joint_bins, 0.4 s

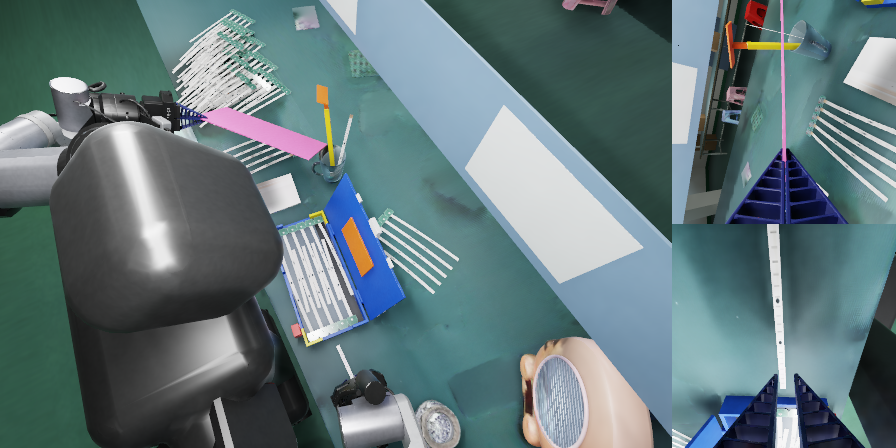R joints -43 -83 81 -134 -50 46 76, 174 -214 61, 2 17 -99, -100 4 -1, 19. L joints 73 38 44 -102 158 52 -101, 120 539 272, 89 -12 -45, -46 -34 -82, 3. Camera 142 -192 969, 19 37 -91, 89 -46 0

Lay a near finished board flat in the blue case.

130 98 145 161 60 68 36 50 128 128 128 128 128 128 128 0
